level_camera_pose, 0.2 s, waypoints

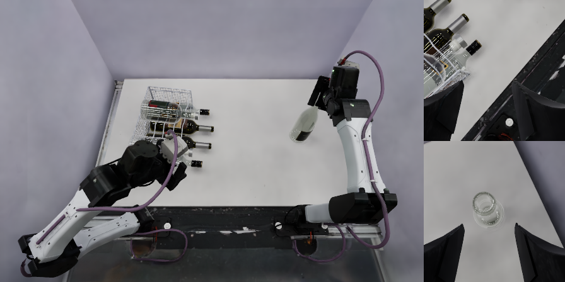R 403 652 534, 31 57 76, 93 -1 -38, 65. L -107 686 294, 61 58 54, 66 1 -75, 66. Camera 961, 0 87 49, 100 0 0
R601663384531557576593499462065 L473671323561558554566501425066

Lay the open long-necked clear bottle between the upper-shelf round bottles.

R604674394531557576593500462064 L473671323560559554566501425066
